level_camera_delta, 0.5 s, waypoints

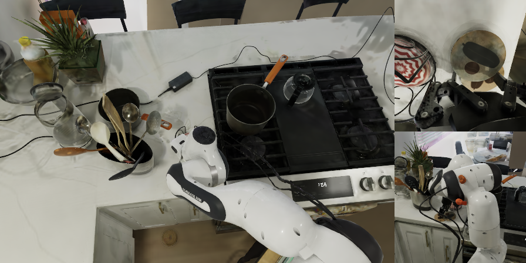R -57 1015 328, -22 97 -3, -3 -4 -100, 82. Camera 1031, 0 89 46, 100 0 0

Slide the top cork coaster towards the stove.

R542504492503498500501
